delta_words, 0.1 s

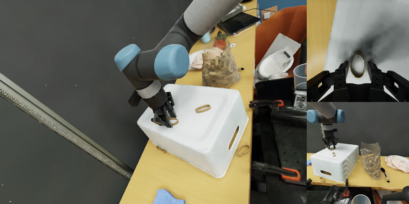R -142 401 388, 0 100 1, 44 -1 90, 38. Camera 577, -31 57 76, 88 48 0

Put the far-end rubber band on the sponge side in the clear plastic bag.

R right 1 down 1 tipaway 0 close 2
